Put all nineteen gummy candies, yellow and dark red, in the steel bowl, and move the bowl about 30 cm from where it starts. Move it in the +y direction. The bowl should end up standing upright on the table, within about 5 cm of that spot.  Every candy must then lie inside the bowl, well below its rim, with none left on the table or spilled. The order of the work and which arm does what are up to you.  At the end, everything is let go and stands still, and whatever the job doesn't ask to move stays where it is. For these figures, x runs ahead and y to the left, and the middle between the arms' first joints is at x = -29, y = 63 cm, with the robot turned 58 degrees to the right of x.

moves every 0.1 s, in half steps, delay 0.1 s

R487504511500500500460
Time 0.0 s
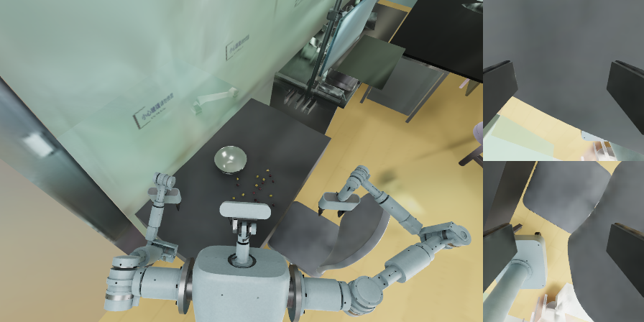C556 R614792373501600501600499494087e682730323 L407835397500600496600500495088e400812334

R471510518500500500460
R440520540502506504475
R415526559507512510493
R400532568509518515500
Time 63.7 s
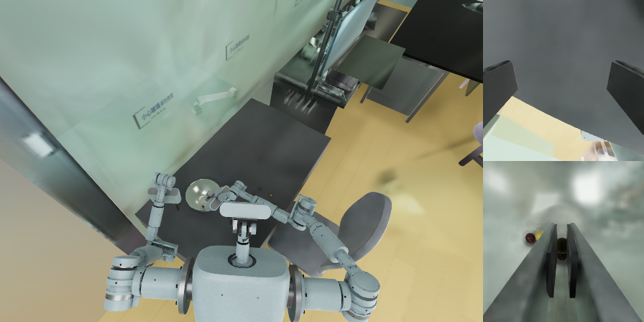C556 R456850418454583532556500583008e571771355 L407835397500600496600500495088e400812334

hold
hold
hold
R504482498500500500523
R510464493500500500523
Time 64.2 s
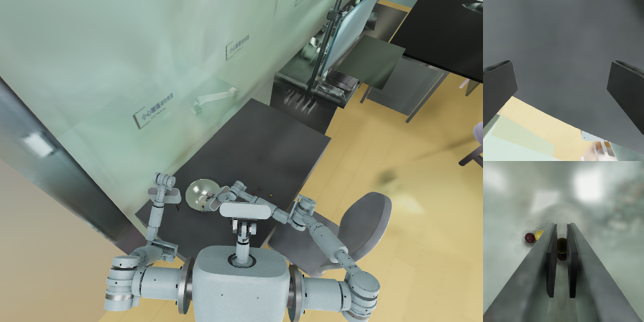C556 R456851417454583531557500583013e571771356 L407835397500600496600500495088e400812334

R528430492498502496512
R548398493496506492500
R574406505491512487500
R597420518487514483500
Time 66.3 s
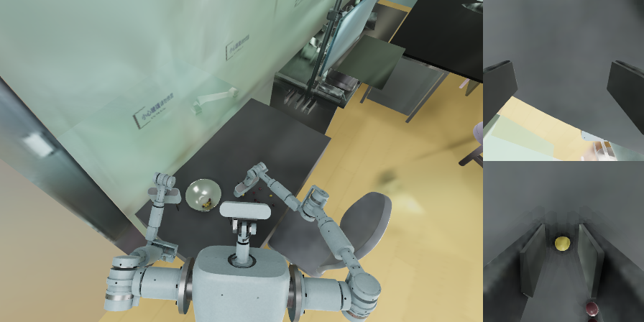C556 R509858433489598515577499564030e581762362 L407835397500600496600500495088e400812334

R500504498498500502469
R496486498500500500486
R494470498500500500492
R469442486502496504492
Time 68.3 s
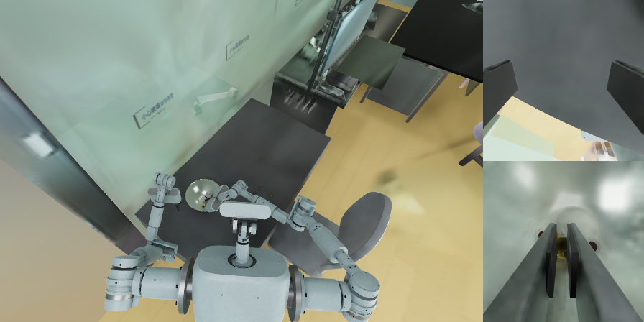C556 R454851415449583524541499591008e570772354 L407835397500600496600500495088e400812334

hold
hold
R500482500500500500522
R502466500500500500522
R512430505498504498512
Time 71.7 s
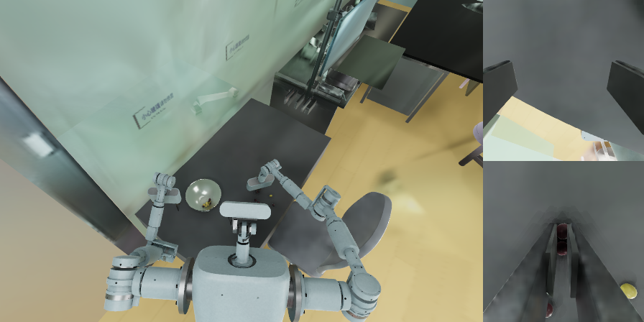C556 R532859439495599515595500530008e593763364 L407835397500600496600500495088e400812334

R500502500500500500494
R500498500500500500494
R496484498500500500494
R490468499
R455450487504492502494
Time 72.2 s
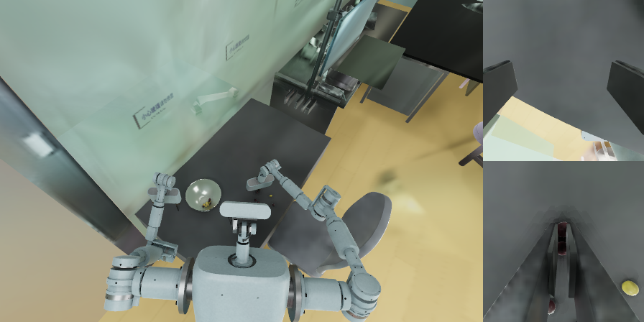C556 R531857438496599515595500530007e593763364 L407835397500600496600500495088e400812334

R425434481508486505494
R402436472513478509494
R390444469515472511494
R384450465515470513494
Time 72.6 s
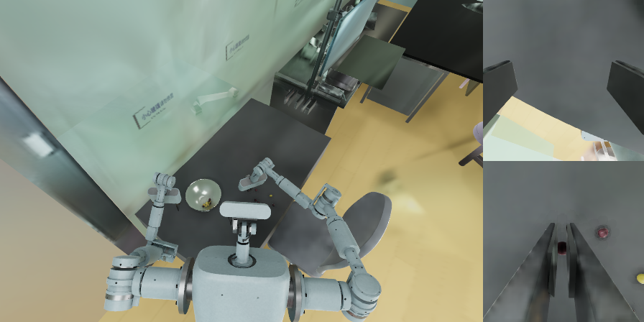C556 R515845434489597520591502542007e593760365 L407835397500600496600500495088e400812334

R382454465517468513494
R382456465517468511494
R380456463517470511494
R378462463517470513494
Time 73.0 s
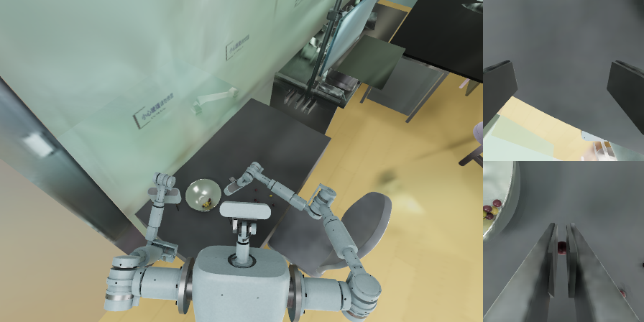C556 R493836428476593527580504559007e588760364 L407835397500600496600500495088e400812334

R380470463517468513494
R388508463515470511494
R396544464515474511494
R430576474508482507494
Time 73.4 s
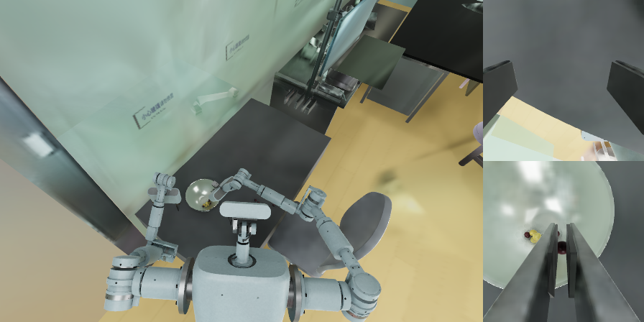C556 R464832420458585532562501578007e578762361 L407835397500600496600500495088e400812334

R461604482504488504494
R483580491
R496554492
R500524498
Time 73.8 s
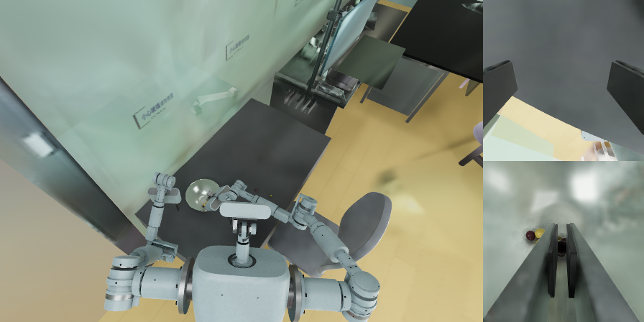C556 R457850418454583532556499583007e572771356 L407835397500600496600500495088e400812334

R500506498
hold
hold
R500480500500500500524
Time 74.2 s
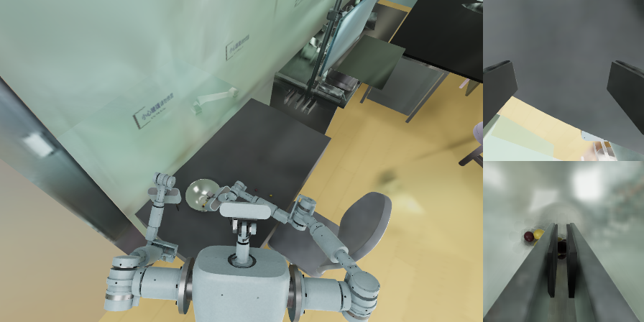C556 R457851418454583532556499583007e571771355 L407835397500600496600500495088e400812334

R502460500500500500524
R518420507498504498512
R535390514496508494500
R574408532491512491500
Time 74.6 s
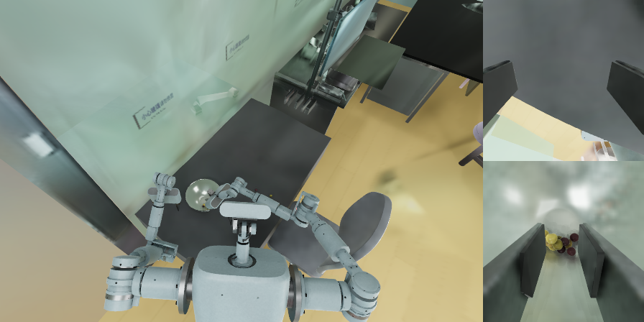C556 R460840417456585531558500582030e575767358 L407835397500600496600500495088e400812334

R607446542487518489500
R623488549487522487500
R629522546485520485500
R633536546485522483500
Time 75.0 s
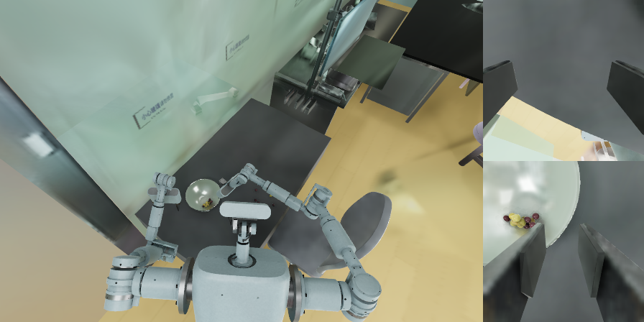C556 R478830424466590528567502575030e584759364 L407835397500600496600500495088e400812334

R633540546485522483500
R631542544483522485500
R627542544483522485500
R619550541487518487500
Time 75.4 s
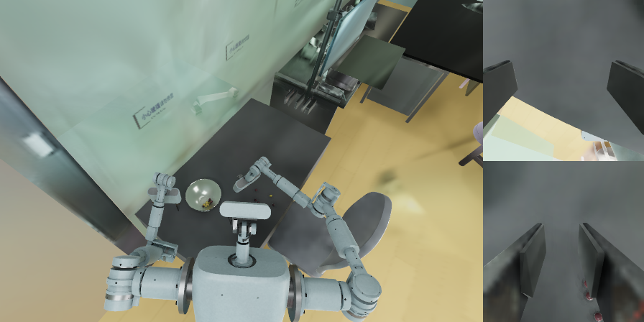C556 R510840434484597519579501561030e592758365 L407835397500600496600500495088e400812334

R612554537489514491500
R576550523494508494500
R537542512
R512524503
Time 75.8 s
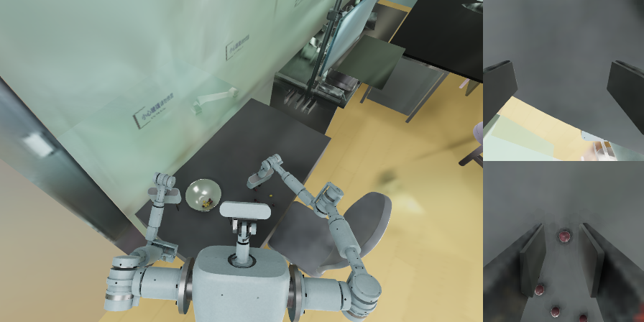C556 R530850441491599515584499554030e594758365 L407835397500600496600500495088e400812334

R504506500
hold
hold
R498522500
R498542500
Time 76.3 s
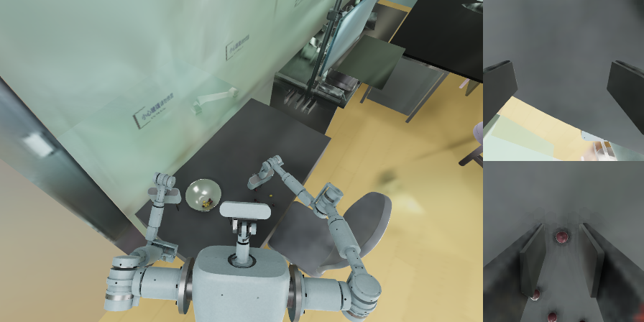C556 R531852442491599515584500554030e594760365 L407835397500600496600500495088e400812334

R500538498
R500524498
R498512500500500500469
R500504500500500500469
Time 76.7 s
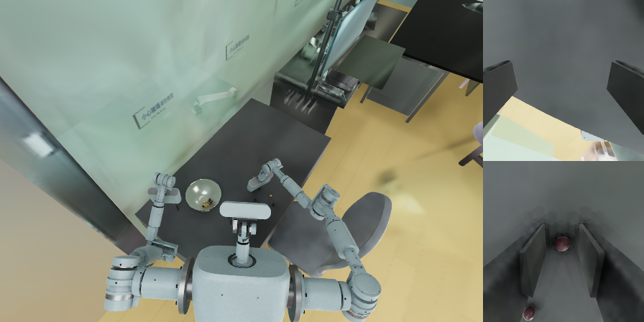C556 R530859442491599515584500554022e592762364 L407835397500600496600500495088e400812334

R496486498500500500486
R490470497500500500494
R457448487504496504494
R426432476508492505494
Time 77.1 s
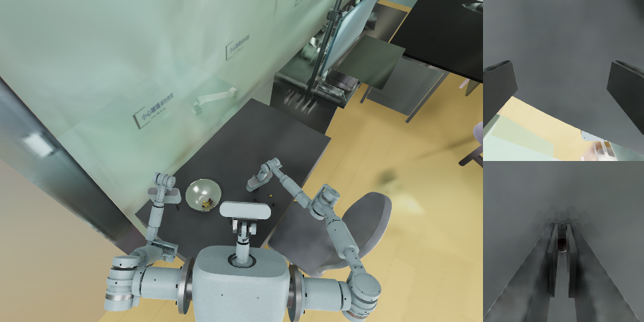C556 R528855440490598515584500554007e592761364 L407835397500600496600500495088e400812334

R406438470511486509494
R392444465513482513494
R387450461513482513494
R383454461515482513494
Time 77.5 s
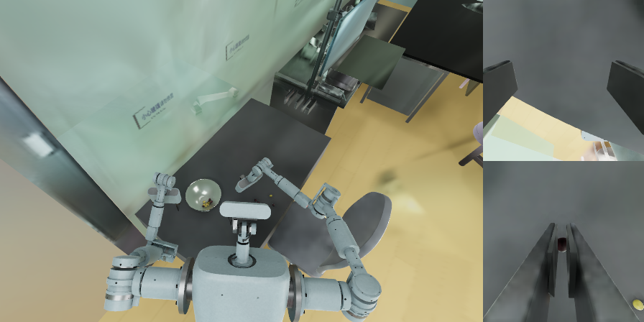C556 R507842434481596521578502563007e591760365 L407835397500600496600500495088e400812334

R383456461515482513494
R381456459513480513494
R379462459513480513494
R379468459515480515494
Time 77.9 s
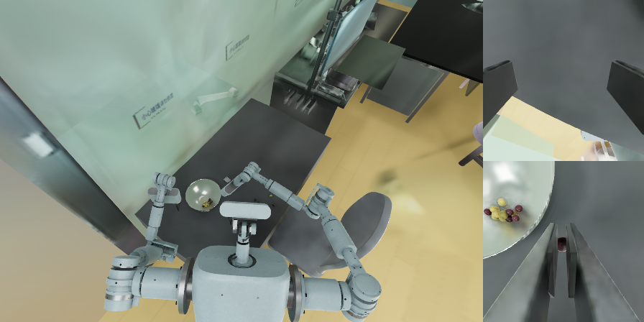C556 R482832426468591528568502573007e584760364 L407835397500600496600500495088e400812334

R391508461513482513494
R399544462513484511494
R432582472508490507494
R461604480502492504494
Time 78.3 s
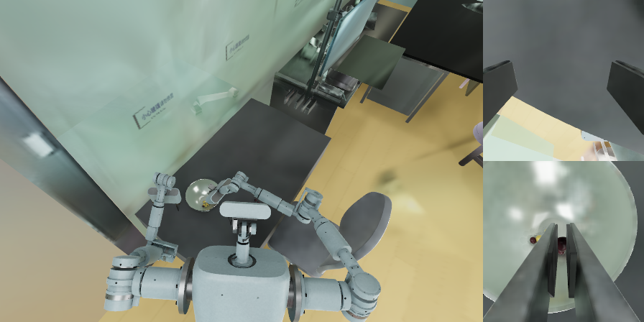C556 R459836419456584532558499581007e575764360 L407835397500600496600500495088e400812334

R485584489
R494552492
R498524498
R500506498
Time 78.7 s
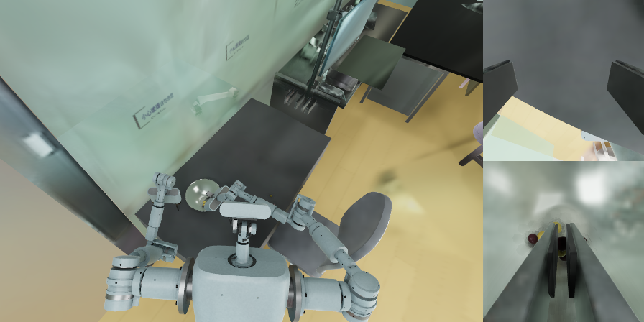C556 R456850417454583531556499583007e570771355 L407835397500600496600500495088e400812334

hold
hold
R502482500500502500524
R502466500500502500524
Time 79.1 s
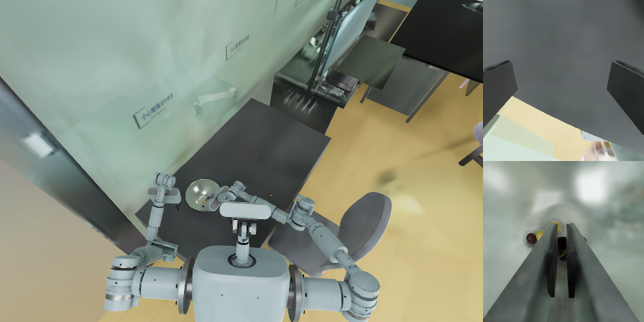C556 R456851417455583531556500583012e570770355 L407835397500600496600500495088e400812334

R514428503500502498512
R528398506498504496500
R563404516492510493500
R597426518487516489500
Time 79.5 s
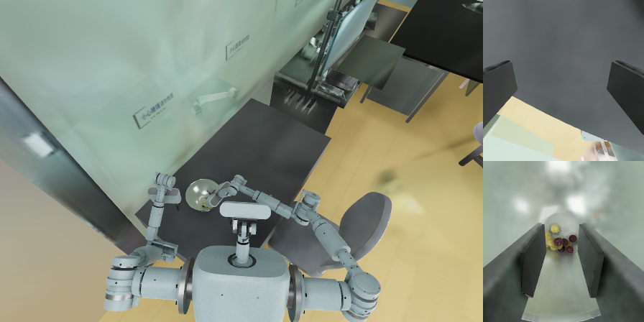C556 R461836417458585530559501581030e575765360 L407835397500600496600500495088e400812334

R622468523485518487500
R628500524483518485500
R634520524483520485500
R629530520483520485500
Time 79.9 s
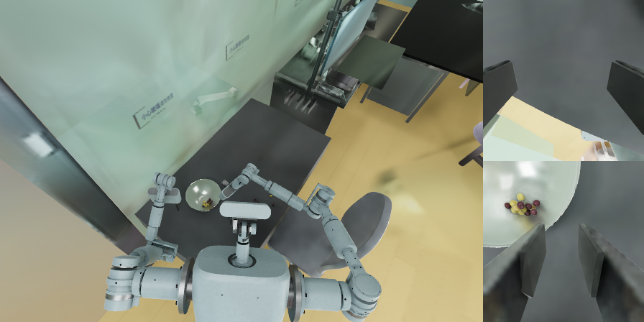C556 R486831421471593524569503572030e588759365 L407835397500600496600500495088e400812334

R627532520483520485500
R629530520483520485500
R632530522483520485500
R628530522483520485500
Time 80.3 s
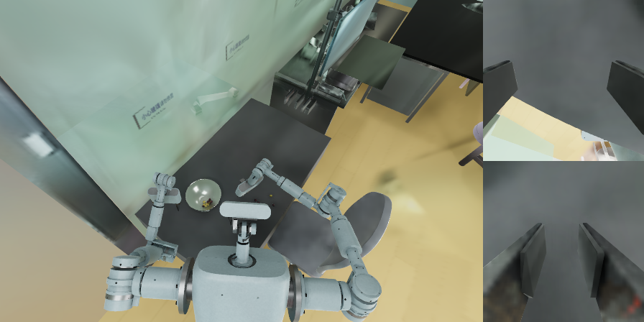C556 R514837424485598515579503561030e599758366 L407835397500600496600500495088e400812334

R629534520483520485500
R629534520483520485500
R617540517487516487500
R607548515489512491500
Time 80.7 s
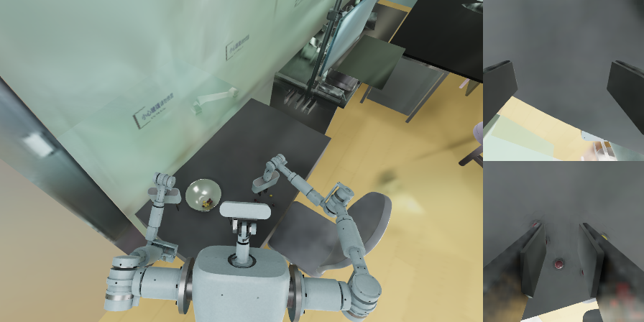C556 R541845428497600504587501548030e606758365 L407835397500600496600500495088e400812334

R567544510494506496500
R534538504
R512518499
R504504500
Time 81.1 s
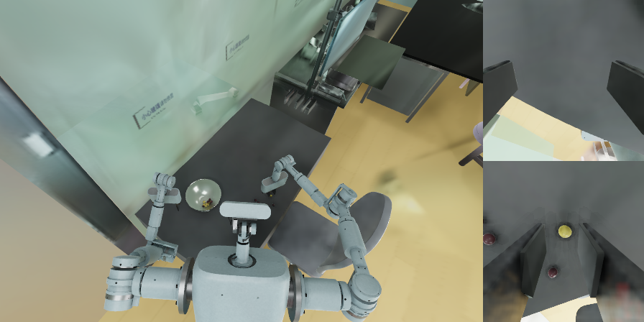C556 R553852430500600500589500545030e609759365 L407835397500600496600500495088e400812334

hold
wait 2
R500518500
R502538502
R502534500
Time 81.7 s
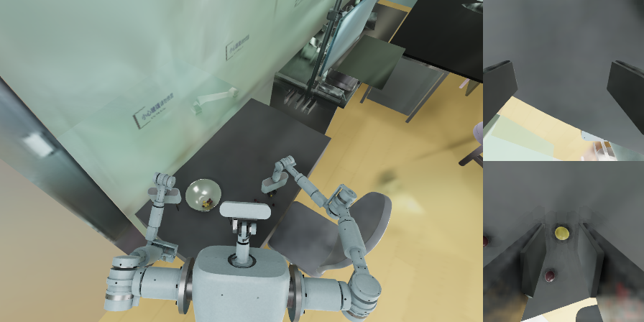C556 R554855431500600501589500545030e609760364 L407835397500600496600500495088e400812334

R500524498
R498512498500500498470
R500504498500500498470
R492484498500500500487
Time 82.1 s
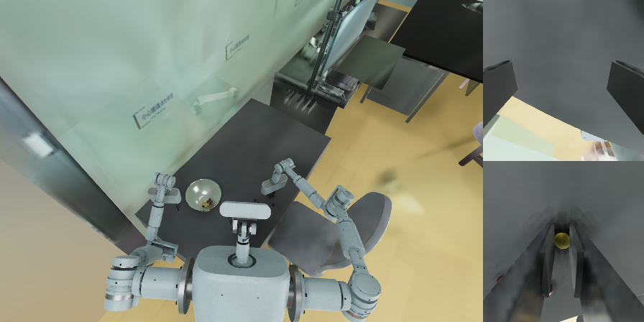C556 R554859431500600500589500545011e607762364 L407835397500600496600500495088e400812334

R488466497500500500492
R449448489504494504492
R415436483509488509492
R390440477513480513492
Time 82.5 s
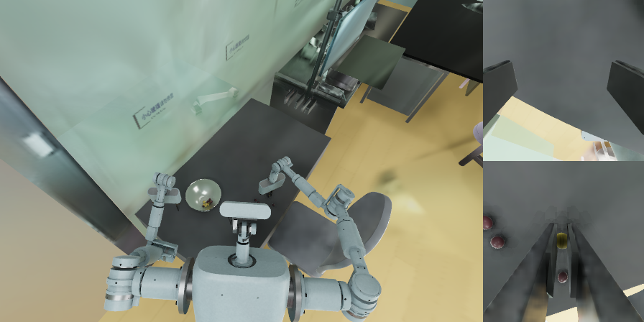C556 R547852429498600502588501547008e607760364 L407835397500600496600500495088e400812334

R380450473515476515492
R372456472515474517492
R376460472515476517492
R374462470515476515492
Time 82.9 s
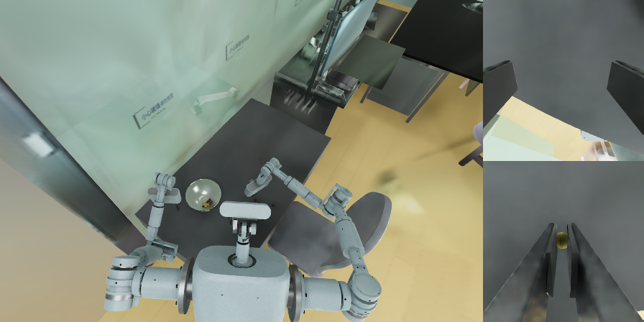C556 R521841424485598512578504562008e604760365 L407835397500600496600500495088e400812334

R372462470517474515492
R370460470517472517492
R372460468515474517492
R368470470515474517492
